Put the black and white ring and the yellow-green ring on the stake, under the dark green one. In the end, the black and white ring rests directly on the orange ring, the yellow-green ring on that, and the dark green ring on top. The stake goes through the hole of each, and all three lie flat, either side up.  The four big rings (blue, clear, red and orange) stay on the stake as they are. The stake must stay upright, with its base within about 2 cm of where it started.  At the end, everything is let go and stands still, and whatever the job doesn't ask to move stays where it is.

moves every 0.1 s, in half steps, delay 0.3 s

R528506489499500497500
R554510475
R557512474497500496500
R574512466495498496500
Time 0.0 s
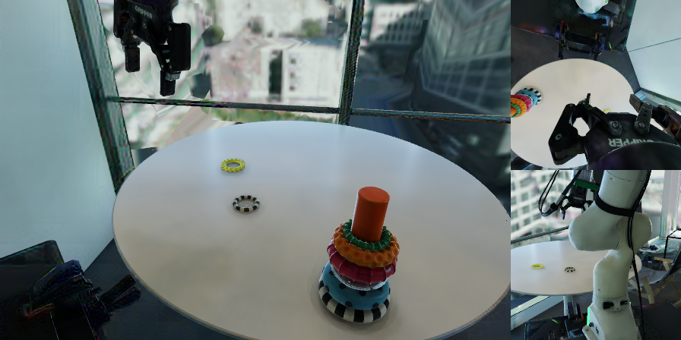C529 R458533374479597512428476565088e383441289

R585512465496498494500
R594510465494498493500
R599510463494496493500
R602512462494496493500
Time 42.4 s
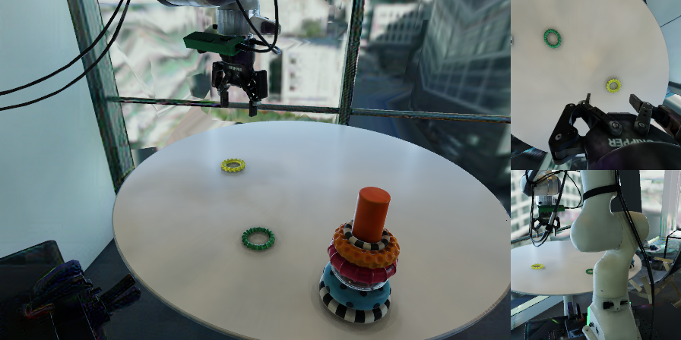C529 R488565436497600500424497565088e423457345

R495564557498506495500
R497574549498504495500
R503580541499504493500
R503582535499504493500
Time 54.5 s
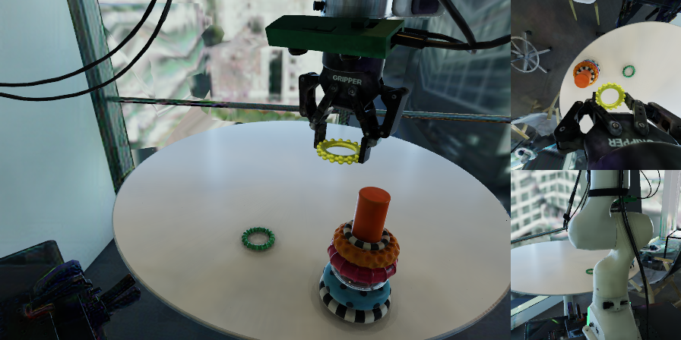C529 R531552351501600501426500567066e422445315

R527490457
R523500471
R520510481
R520516485
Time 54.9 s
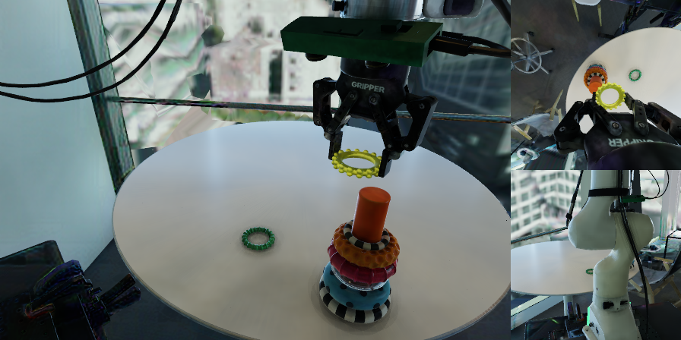C529 R533552342501600501426500567066e422445314

R520520485
R522518486
R524518487
R527516486
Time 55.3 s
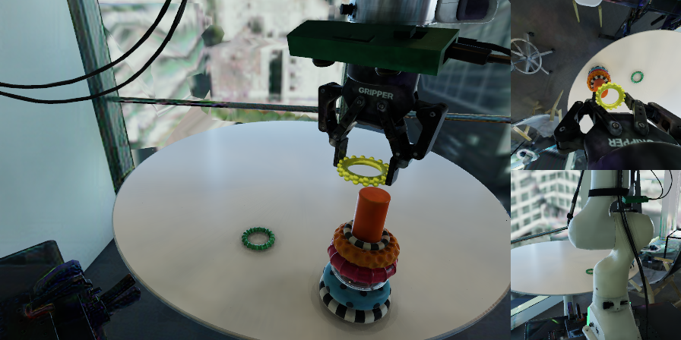C529 R534554340499600501426499567066e424446314

R528516487
R528512489
R524506491
R522502495
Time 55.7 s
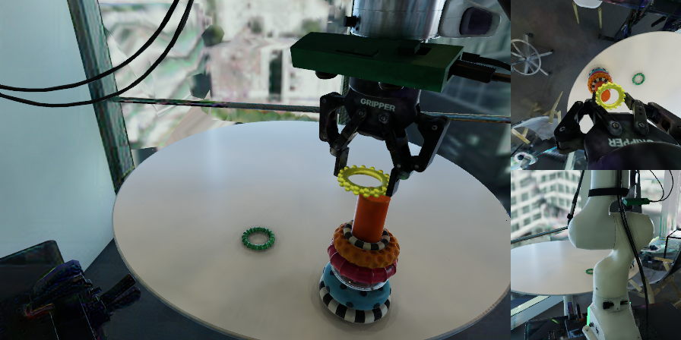C529 R534556338499600501426498567066e425446314

R521500497
R521500497
R521500497
R521500499
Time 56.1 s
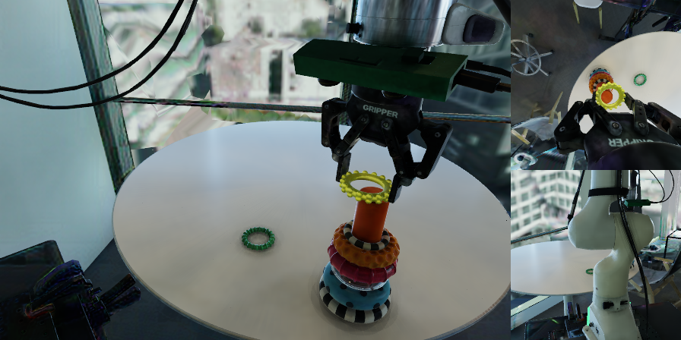C529 R535557338499600501426498567066e426447315

R518500500
R511500501
R504500500
hold
hold
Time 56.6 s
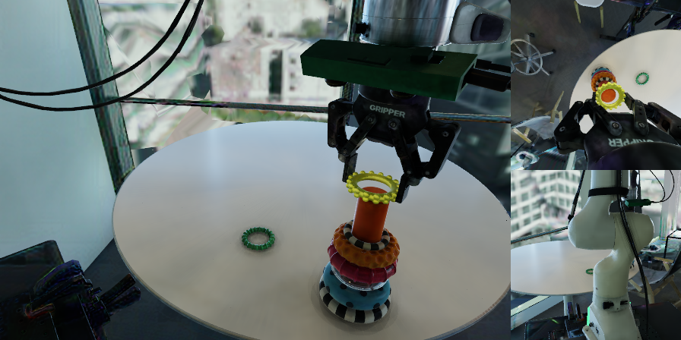C529 R537557338500600500426500567066e427447315

R496498500
R496498500
R496498500
R496498500
R496498500
R496498500
R496498500
R496498500
R497498501
hold
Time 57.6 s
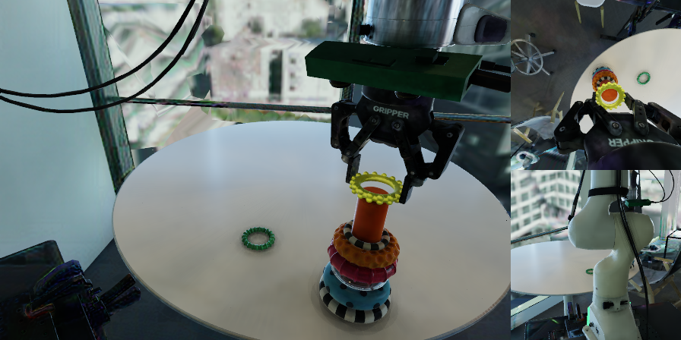C529 R537557338499600500426499567066e428448316

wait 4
R503502499
R506506501
R509508500
R511514501
R513520502
R514522502
R512526503
R512528503
R512528503
R512530503
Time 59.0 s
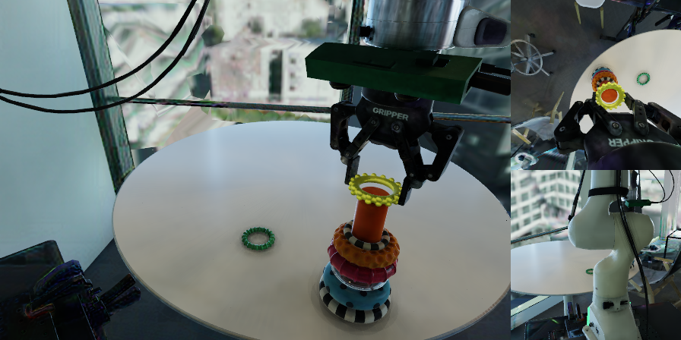C529 R537558337499600500426499567066e428448316

R512530503
R512530503
R510532502
R509534504
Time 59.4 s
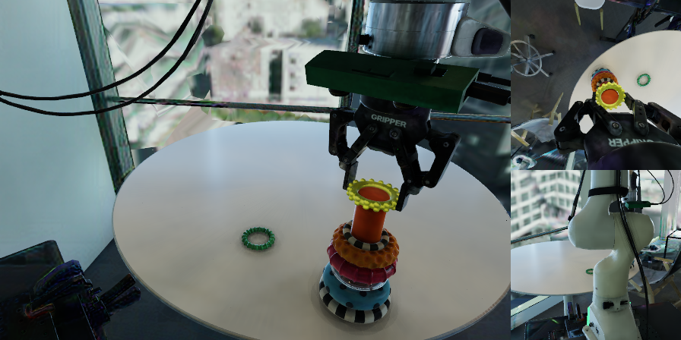C529 R537560337498600499426499567066e429448316

R507532503
R505534503
R504536502
R504534502
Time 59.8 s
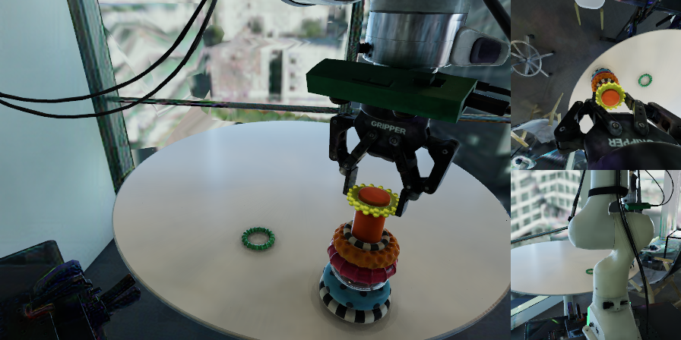C529 R537562337498600499426499567066e430449317

R504534502
R504534502
R504532502
R504534500
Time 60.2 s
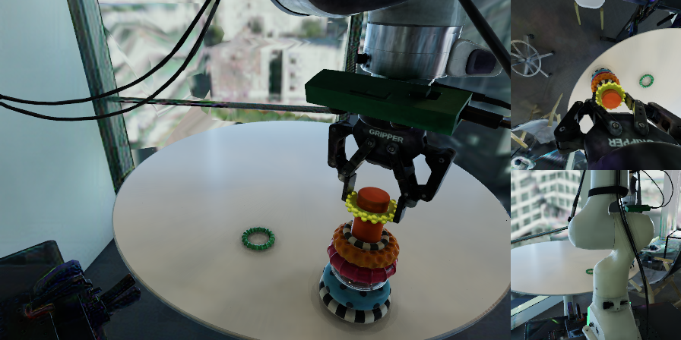C529 R537565337498600499426499567066e431449318

R504534500
R504534500
R504534502
R504536502
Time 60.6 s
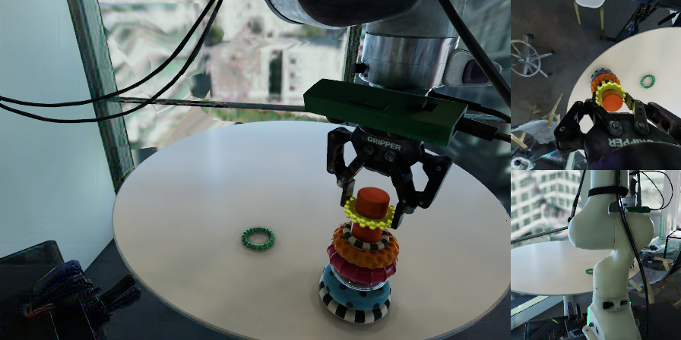C529 R537567337498600499425499567066e431450318

R504534502
R504528502
R504522502
R504518502
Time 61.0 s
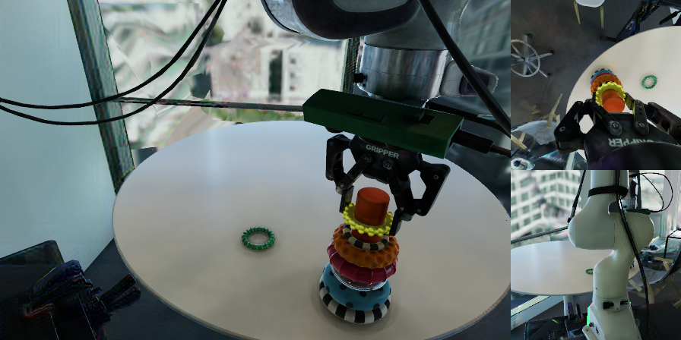C529 R537570337498600499425499567066e432450318

R504516500
R503514499
R503510499
R500506500
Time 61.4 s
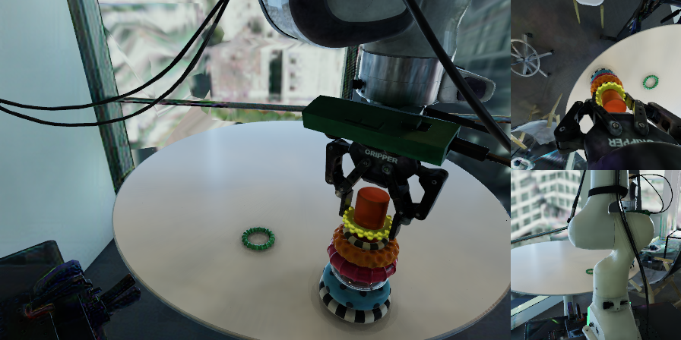C529 R537572338499600500426499567066e433451319

hold
hold
hold
hold
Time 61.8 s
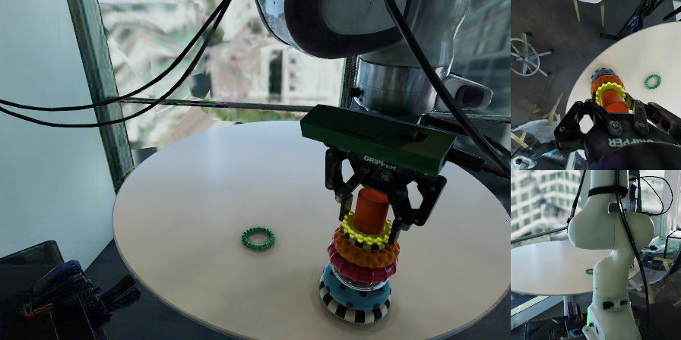C529 R537573337499600500426499567066e433451319

R500498500500500500522
R500498500500500500522
R500498500500500500522
R500498500500500500515
R500498500500500500506
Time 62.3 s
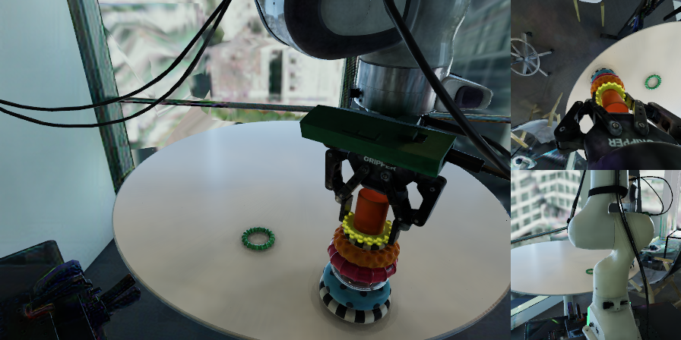C529 R537573337499600500426499567073e433451319

hold
hold
hold
hold
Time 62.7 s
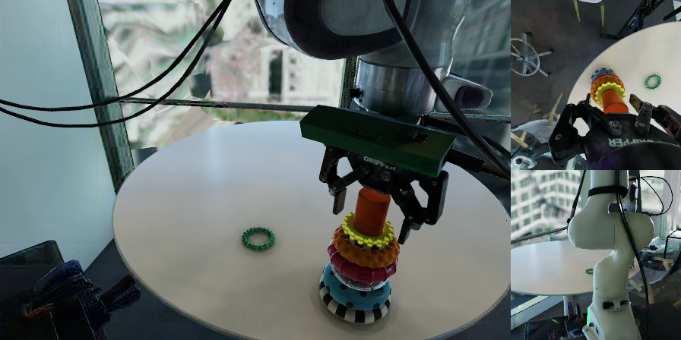C529 R537573337499600500426499567088e432451318

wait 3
R500462500
R500424500
R500390500
R497370496
R470382517
R444400538495502502500
R425444555492502503500
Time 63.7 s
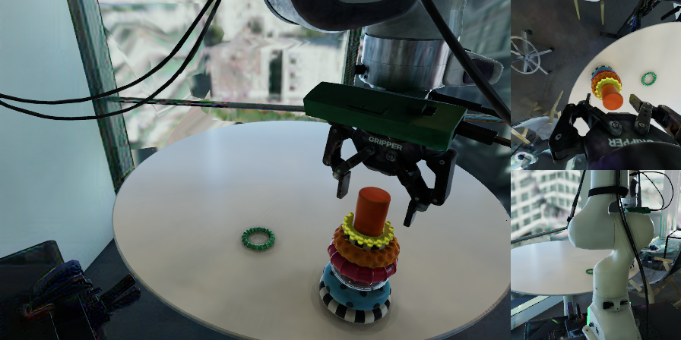C529 R538559339501600503425499566088e428448316

R415478562492504503500
R409504561492504503500
R430512535492506503500
R434512533493506501500
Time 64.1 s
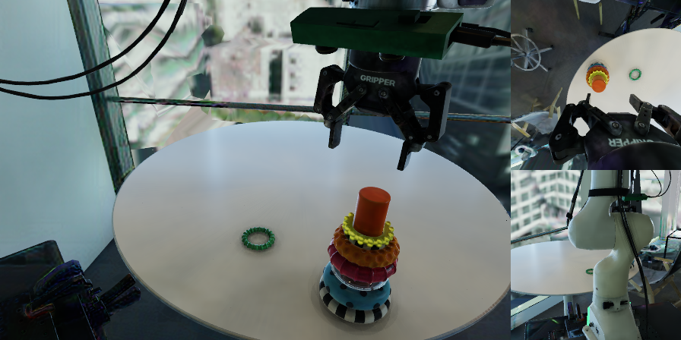C529 R530549348500600503424498565088e421445314

R436512536495506497500
R429512546495506497500
R443508537495506496500
R444518538495504496500
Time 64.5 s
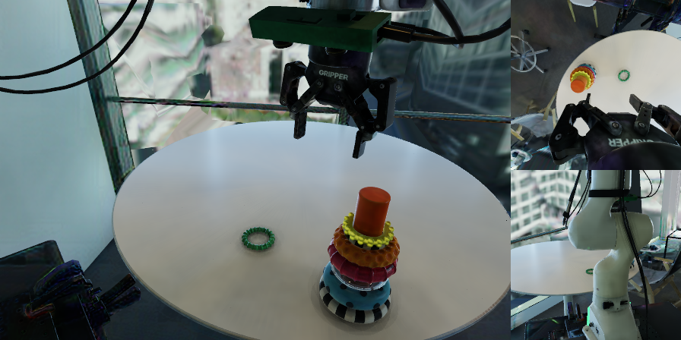C529 R522551354498600502424498565088e417443313

R444528538495504496500
R437538543495506497500
R452530530495506497500
R457542526495506496500
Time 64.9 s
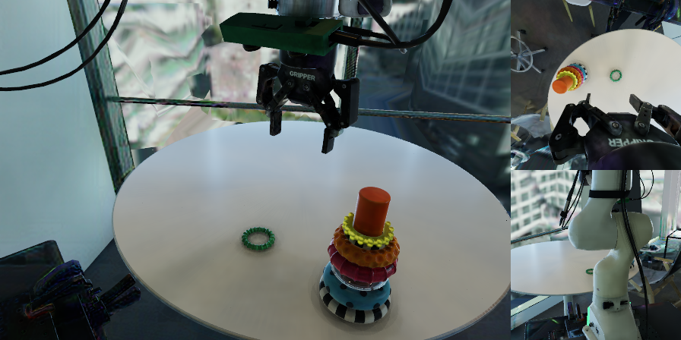C529 R512554363498600502424497565088e413442313

R463554522495506496500
R459570525495504496500
R469556519495504497500
R476568517495504497500
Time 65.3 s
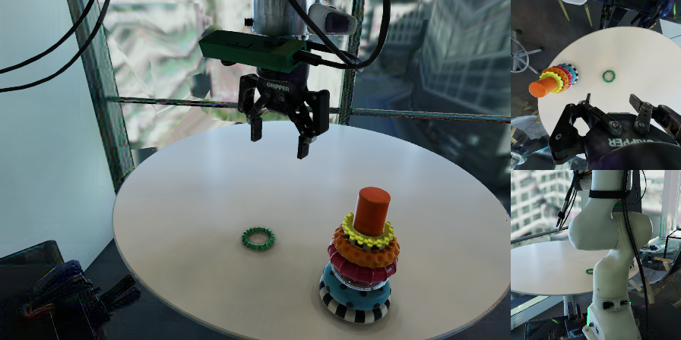C529 R507559368498600502424498565088e413442314

R485578513496506498500
R487592514496506498500
R490574511496506498500
R492580512498506499500
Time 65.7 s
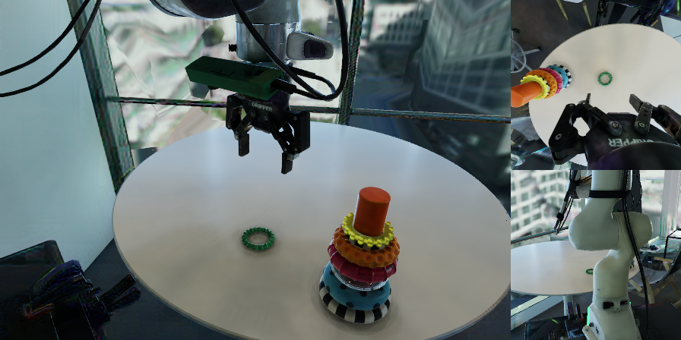C529 R502568370499600501424498565088e414443316

R497578512498506499500
R498578510
R496574509
R496554509
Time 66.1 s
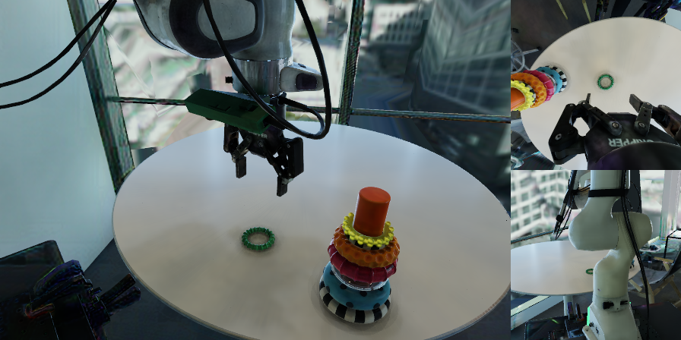C529 R501579371500600501424499566088e418445320

R498546510
R498538508
R498536508
R498534508
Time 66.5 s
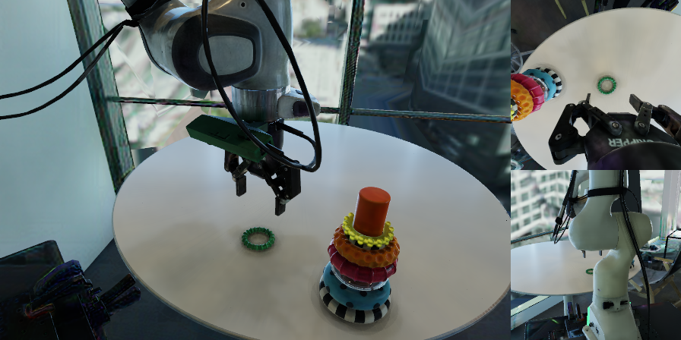C529 R501588371500600500425500566088e422447324

R497532507
R497532507
R497530505
R497530505
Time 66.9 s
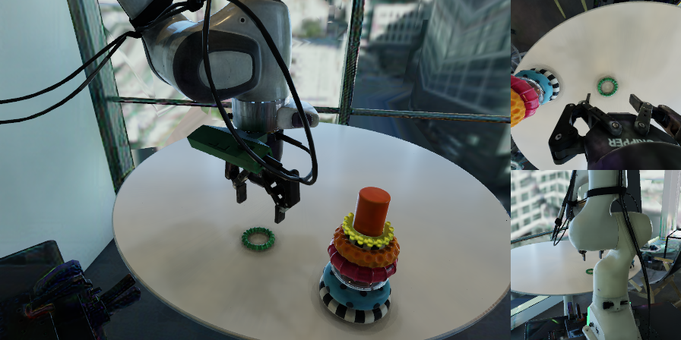C529 R501592371500600500426500567088e424449326

R499524506
R499518506
R499514506
R499510506
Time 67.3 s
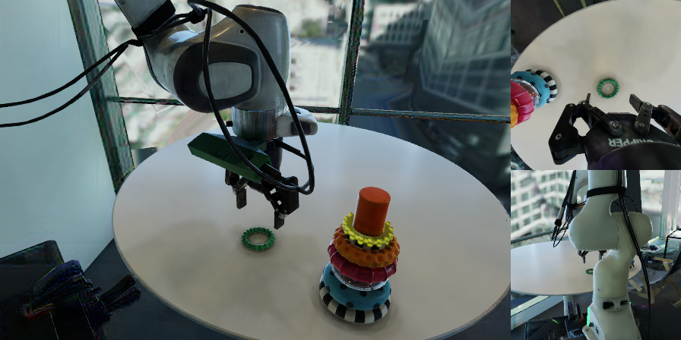C529 R501595371500600500426500567088e426450328

R499508506
R500508504
R501506503
R502504501
